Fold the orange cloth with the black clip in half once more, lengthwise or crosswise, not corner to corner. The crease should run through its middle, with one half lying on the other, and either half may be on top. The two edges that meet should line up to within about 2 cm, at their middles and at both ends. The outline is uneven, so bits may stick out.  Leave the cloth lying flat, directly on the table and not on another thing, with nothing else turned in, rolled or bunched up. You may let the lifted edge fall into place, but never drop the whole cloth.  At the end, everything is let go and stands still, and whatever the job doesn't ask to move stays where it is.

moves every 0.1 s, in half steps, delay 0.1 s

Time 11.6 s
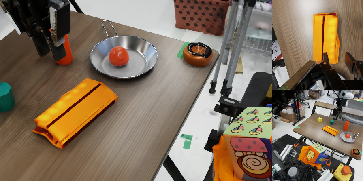C542 R467601386520597485422525557036e550483346

R526490485504502506500
R517496490504504506500
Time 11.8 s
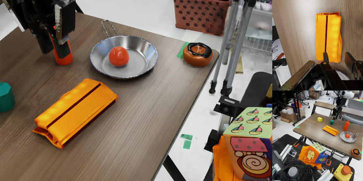C542 R469600385519597486421524557036e552481345

R514498493502504505500
R512496492
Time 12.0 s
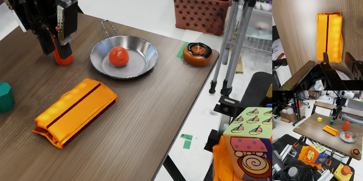C542 R469600384519597487421523557036e552480344

R511494494
R512492492
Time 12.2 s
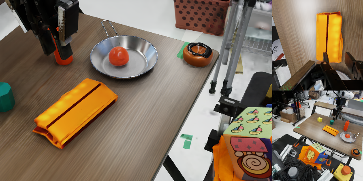C542 R469600385518597487421522558036e553479344

R510494491
R507498490
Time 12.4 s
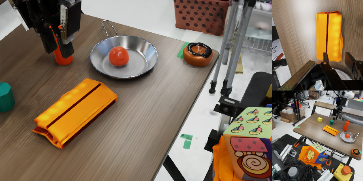C542 R470599385517598487421521558036e554478344

R501502492
R499504497
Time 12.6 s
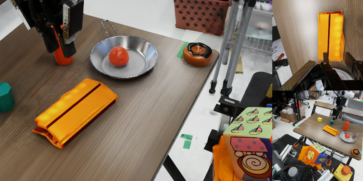C542 R471599384517598487421521558036e554477343

R497504501
R497502503
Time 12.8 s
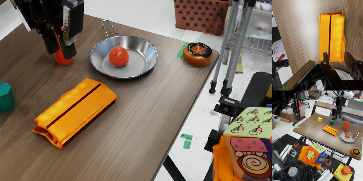C542 R471599383517598487422521559036e555477343

R497502503
R497502503
R497502503
R497502503
R497502503
R497502503
R497502503
R497502503
R497502503
R497502503
R497504503
R497504501
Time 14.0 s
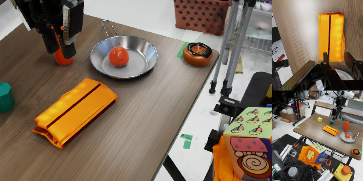C542 R471599383516598487422521559036e555477343

hold
hold
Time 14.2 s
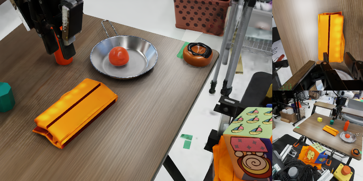C542 R471599384516598487422521559036e554477344

hold
hold
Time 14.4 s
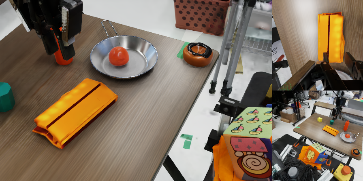C542 R471600384516598487422521559036e554478344

hold
hold
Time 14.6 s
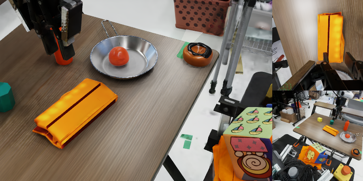C542 R470600384516598487422521559036e554478344

done
